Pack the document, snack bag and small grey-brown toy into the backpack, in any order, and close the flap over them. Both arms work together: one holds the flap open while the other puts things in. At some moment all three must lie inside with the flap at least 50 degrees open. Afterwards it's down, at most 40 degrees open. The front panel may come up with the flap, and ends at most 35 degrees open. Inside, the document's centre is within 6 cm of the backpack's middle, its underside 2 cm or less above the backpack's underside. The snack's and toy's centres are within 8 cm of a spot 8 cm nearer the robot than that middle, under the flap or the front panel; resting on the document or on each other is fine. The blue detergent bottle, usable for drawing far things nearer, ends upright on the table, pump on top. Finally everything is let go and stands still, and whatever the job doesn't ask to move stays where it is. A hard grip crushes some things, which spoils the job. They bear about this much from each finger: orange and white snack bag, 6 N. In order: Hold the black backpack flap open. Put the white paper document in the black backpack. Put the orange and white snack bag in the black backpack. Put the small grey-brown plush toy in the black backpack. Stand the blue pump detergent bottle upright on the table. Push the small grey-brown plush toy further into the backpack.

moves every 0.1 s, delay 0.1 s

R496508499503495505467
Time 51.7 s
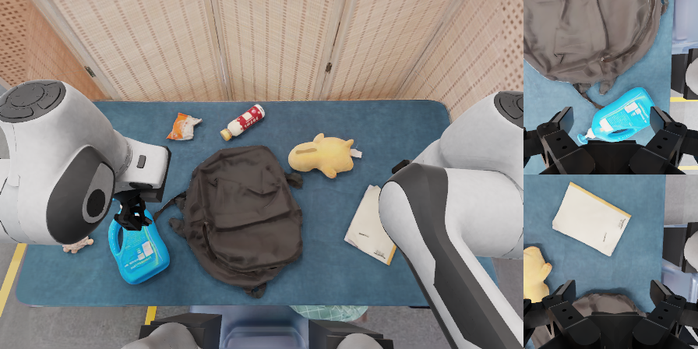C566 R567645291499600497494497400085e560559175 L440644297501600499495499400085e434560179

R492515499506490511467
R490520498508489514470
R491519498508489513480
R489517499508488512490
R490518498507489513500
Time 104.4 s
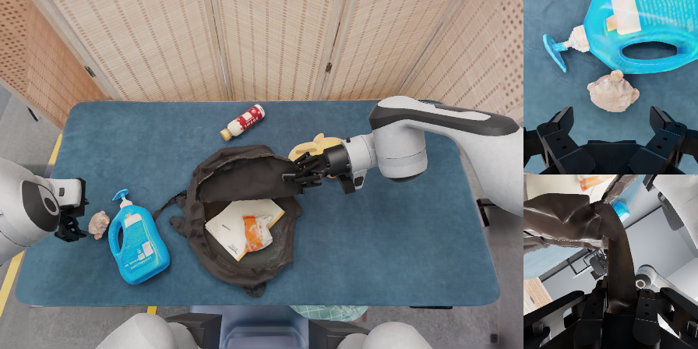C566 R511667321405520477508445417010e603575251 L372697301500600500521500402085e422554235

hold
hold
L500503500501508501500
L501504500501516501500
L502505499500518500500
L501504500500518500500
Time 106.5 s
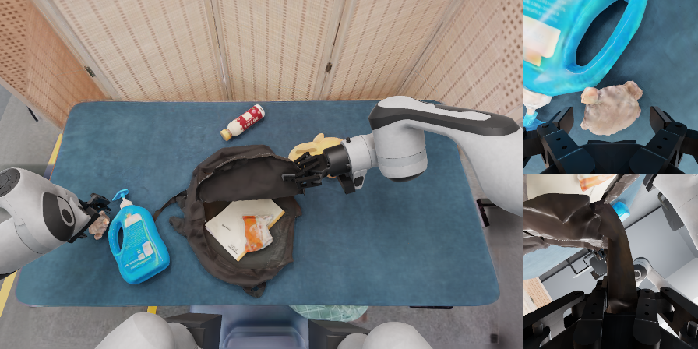C566 R511667321405520477508445417010e603575251 L374712300500600500439500421085e412559243

L499511501
L499508501
L499507501
L500508501
L500508501
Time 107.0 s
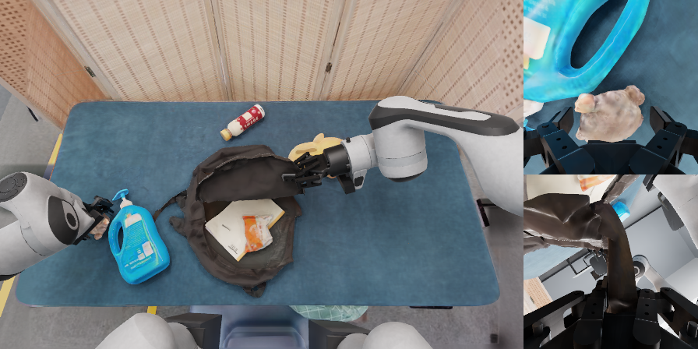C566 R511667321405520477508445417010e603575251 L373715300500600500439500421085e410561245

L500505501
hold
hold
hold
hold
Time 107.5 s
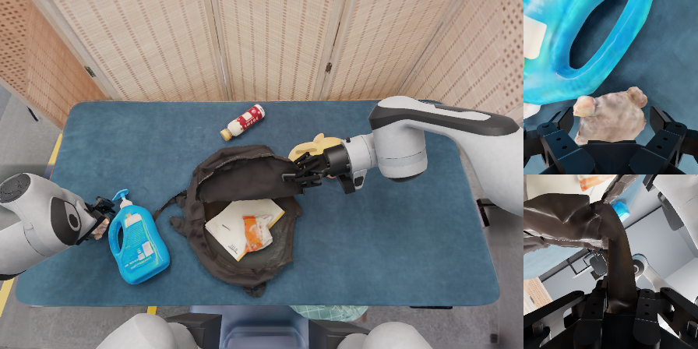C566 R511667321405520477508445417010e603575251 L374716301500600500439500421085e409562246

hold
L499500500500500500460
L500500500500500500460
L500500500500500500460
L500500500500500500460
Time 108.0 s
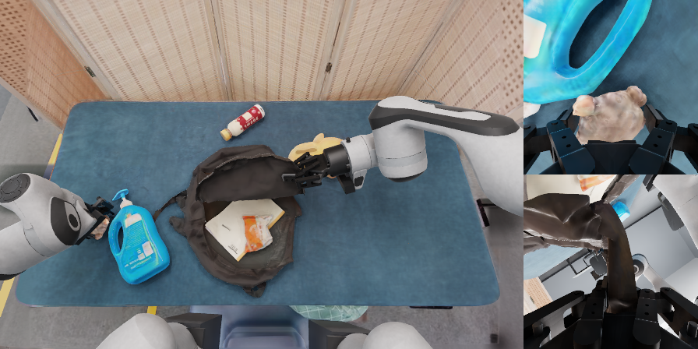C566 R511667321405520477508445417010e603575251 L373716301500600500439500421064e409562246

L500500500500500500460
L500500500500500500460
L500500500500500500460
L500500500500500500460
hold
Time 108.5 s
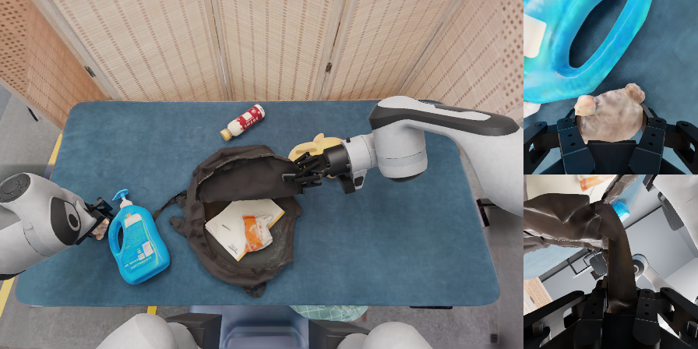C566 R511667321405520477508445417010e603575251 L373716301500600500439500421058e412560243

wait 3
L501477500
L501454499
L507440497500498500490
L514446495500496500490
L526475495500495499490
L531492495500493499490
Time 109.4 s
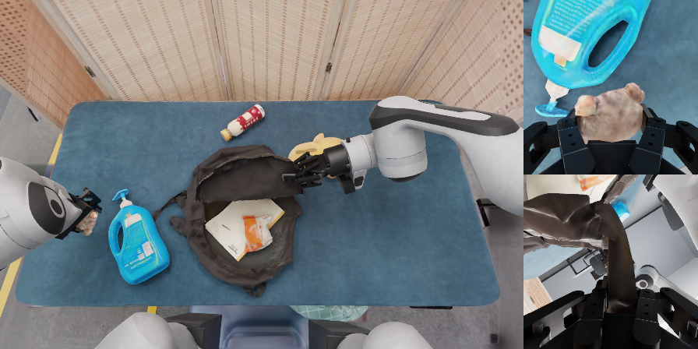C566 R511667321405520477508445417010e603575251 L378694300500600500443500418058e427553232

L534501494500492500490
L532499495500492500490
L532498494500492500490
L532499494500492500490
L532499494499492501490
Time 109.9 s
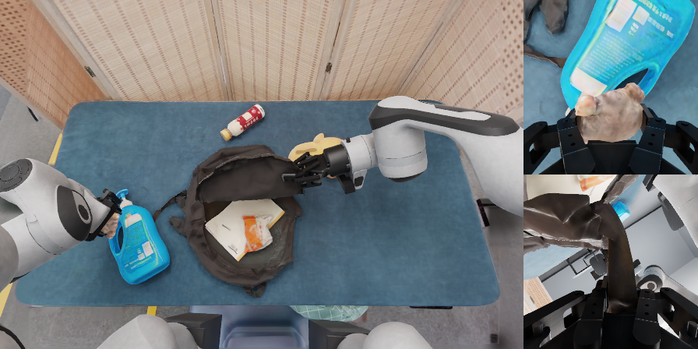C566 R511667321405520477508445417010e603575251 L395695297500600499456499410058e436551226

L532499495499492501490
L531499495499492500490
L531499494499492500490
L531499493498493501490
L532499494497494501490
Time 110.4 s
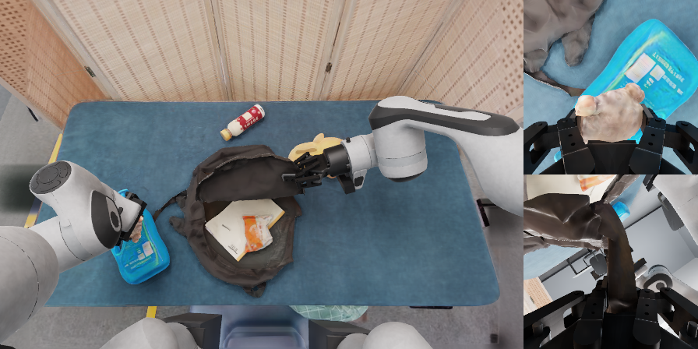C566 R511667321405520477508445417010e603575251 L412695294500600496470496405058e444551221

L532499494497493501490
L531499494497493501490
L532498493496494502490
L532499493496494501490
L531498494496494501490
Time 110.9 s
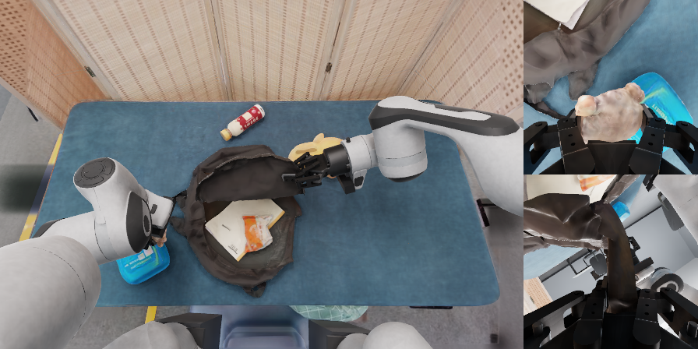C566 R511667321405520477508445417010e603575251 L429695291498599489481489402058e450552216

L531499494496494501490
L532498495497494502490
L532499497499494501490
L531499498500494501490
L532499499501494501490
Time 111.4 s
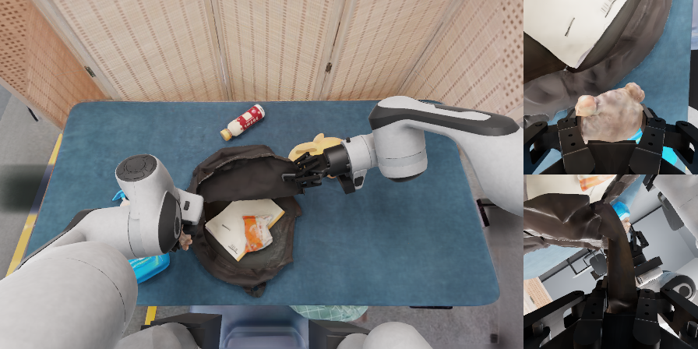C566 R511667321405520477508445417010e603575251 L445695289498599484493484402057e454553213

L533498501503495501490
L533498502504495500490
L531499502505495500490
L531500503505495501490
L531504504505495501490
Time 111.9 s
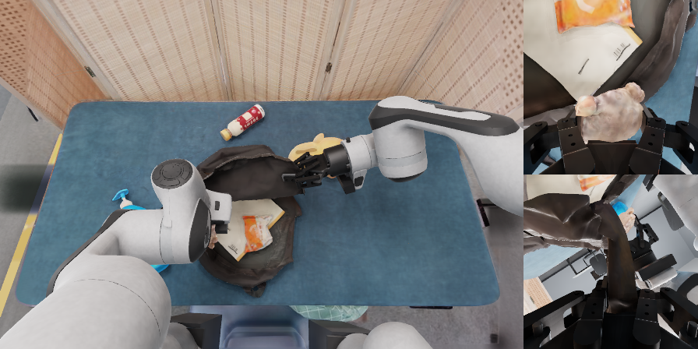C566 R511667321405520477508445417010e603575251 L462695290498600491502491400057e455553212

L530507504505496500490
L520517503503497499490
L510521501
L503521502501499500490
L501510502
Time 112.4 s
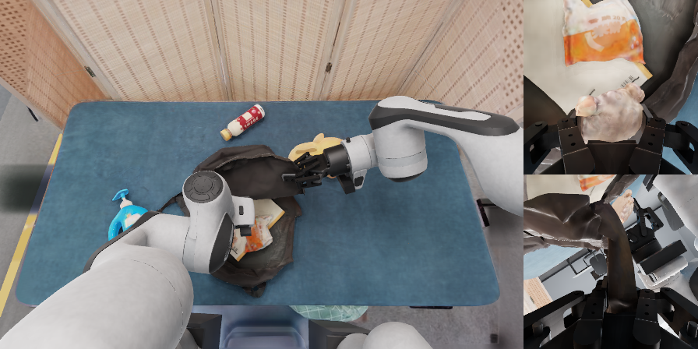C566 R511667321405520477508445417010e603575251 L471703291498600495507495400057e454553220

L501507500
L501508500
L500511501
L500510501
L499507501
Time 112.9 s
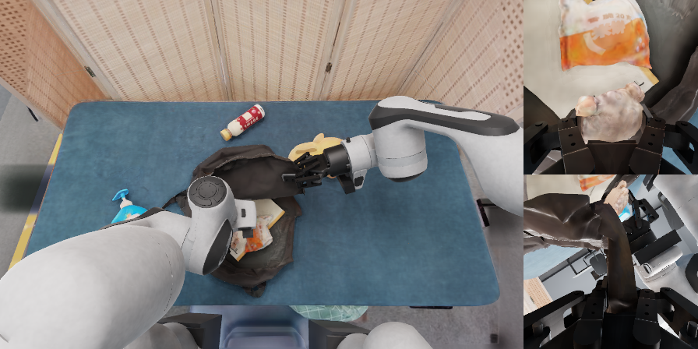C566 R511667321405520478508445417010e603575251 L472707291498600496507496400057e449553230

L501506500501501500490
L500507500
L499507500
L499504501
hold
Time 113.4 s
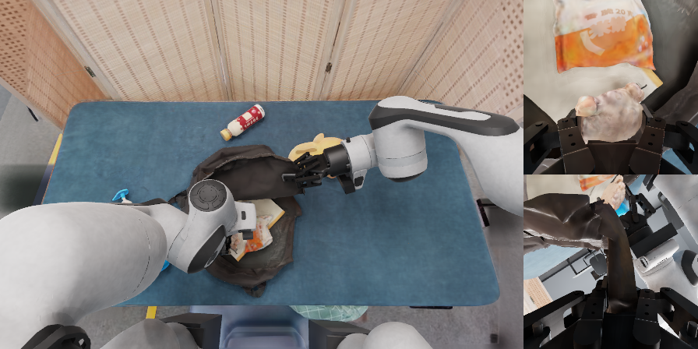C566 R511667321405520478508445417010e603575251 L472710291499600496507496400057e444554237

hold
hold
hold
hold
hold
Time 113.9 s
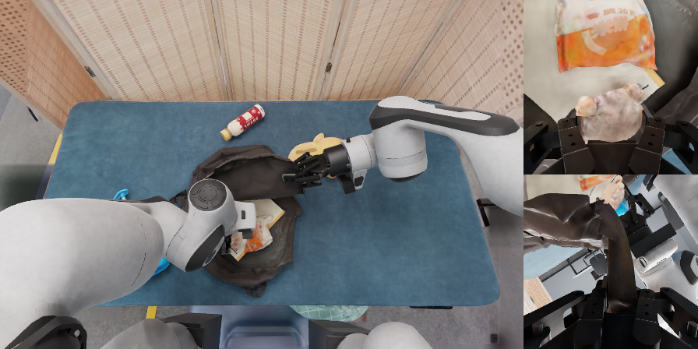C566 R511667321405520478508445417010e603575251 L472710292498600497506497400057e443554238

hold
L500500500500500500518
L500500500500500500518
L500500500500500500518
L500500500500500500512
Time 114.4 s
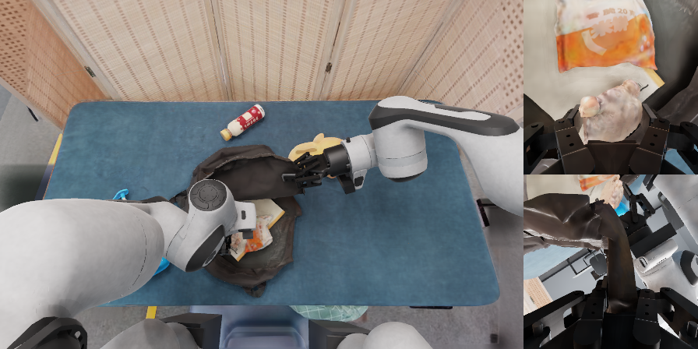C566 R511667321405520478508445417010e603575251 L472710291498600497506497400072e443554238

hold
hold
hold
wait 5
L496476500
L492453500499499501500
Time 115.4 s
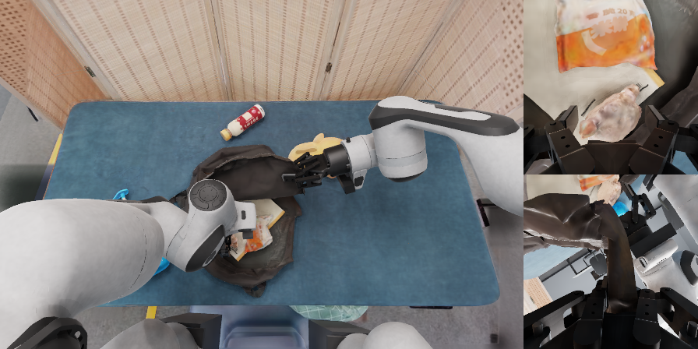C566 R511667321405520478508445417010e603575251 L471709292498600496507496400075e446554231

L482447499499496500500e553500396
L479450498499493498500e534505410
L472471496497491496500e511505454
L463495497496491498500
L466504499497492499500
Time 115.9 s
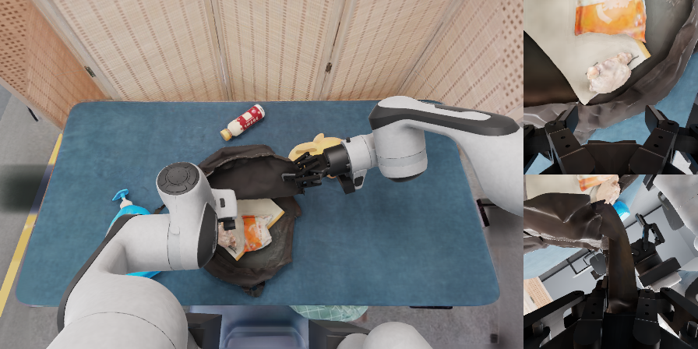C566 R511667321404519478508445417010e603575251 L458693290498600492520493402075e459555205

L468498501498492500500
L468496499498492500500
L466497498497491500500
L466498500497490500500
L466498501497489501500
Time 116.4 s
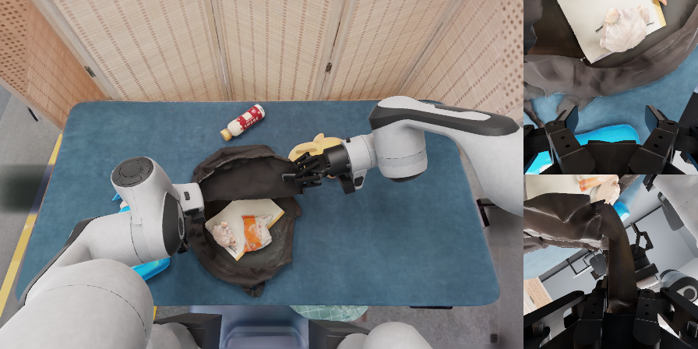C566 R511667321405520477509446417010e603575251 L441692290500599488537489408075e458554210

L468498505496487502500
L468499507495486502500
L470500511494485502500
L471501512494483502500
L474502513494483503500
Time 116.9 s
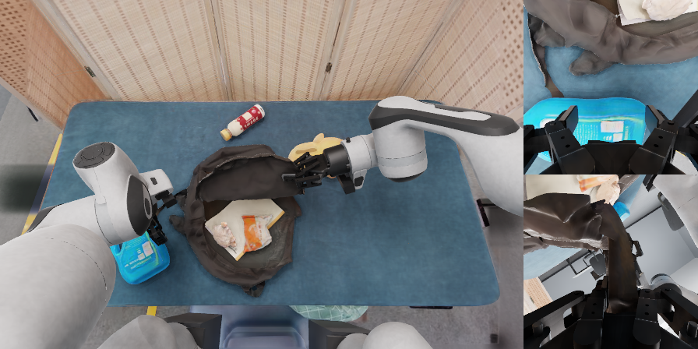C566 R511667321405520477509446417010e603575251 L424692293501598481562484423075e452553220

L476502514494483503500
L479502515493483504500
L480502516493483503500
L481502517494483503500
L481503516494483504500
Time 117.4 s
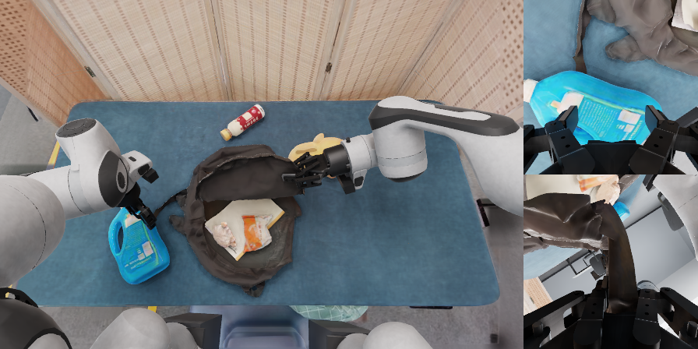C566 R511667321405520477509446417010e603575251 L413692301504596471584481450075e437553233

L482503516494483504500
L483503517494483504500
L480503516494483503500
L480503515493483503500
L481503516494483503500
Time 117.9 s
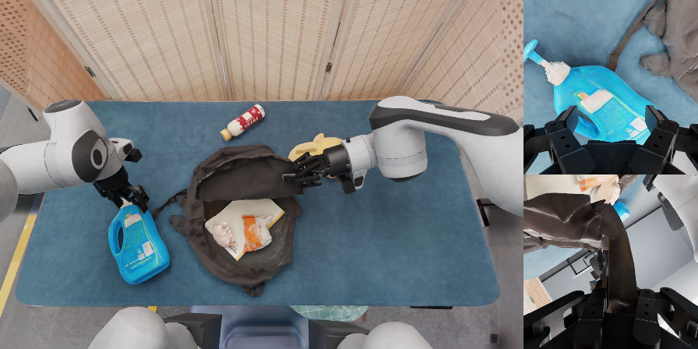C566 R511667321405520477508446417010e603575251 L404693309509592463597483482075e418558242

L482502517494484504500
L482502516494483504500
L481503516493483504500
L480504516494483503500
L481504517494483503500
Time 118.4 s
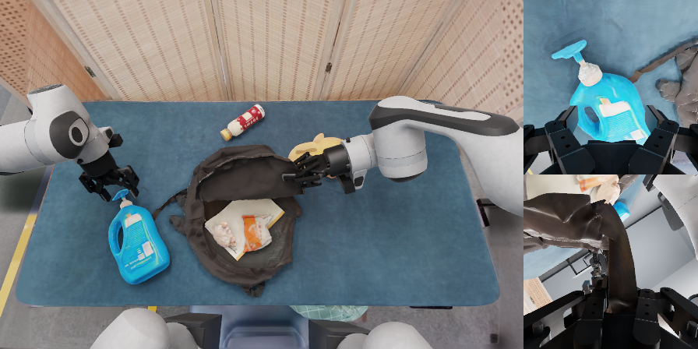C566 R511667321405520477508445417010e603575251 L394695318517589457598490519075e406565250

L489502510496491502500
L490502508496492502500
L490503508496490503500
L486503510496489502500
L491504506498494501500
